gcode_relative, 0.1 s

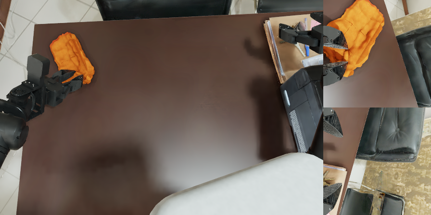R 595 -337 205, 79 20 -58, 27 -96 4, 92. L 541 325 29, 65 -39 -66, -52 -86 0, 25. Camera 154 64 852, 30 -2 -95, -6 -100 0

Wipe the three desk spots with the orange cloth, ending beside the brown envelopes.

T2 G91 G1 X-6.7 Y-12.5 Z-0.4 A0.2 B0.1 C-0.6 S0.0
